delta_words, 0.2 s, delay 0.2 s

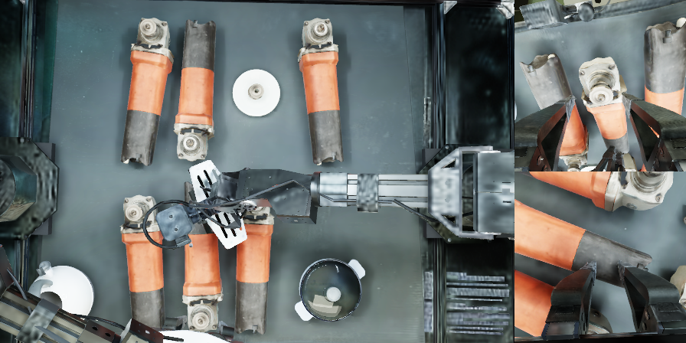R -81 776 -42, -43 88 -21, -42 2 91, 24. L -76 736 -238, 1 100 0, -99 1 16, 54. Camera 852, 3 100 5, 100 -3 0

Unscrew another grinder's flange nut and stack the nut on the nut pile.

R left 4 up 8 near 4 ccw 1 tipleft 1 open 1 L left 3 down 6 away 1 tipleft 1 open 1
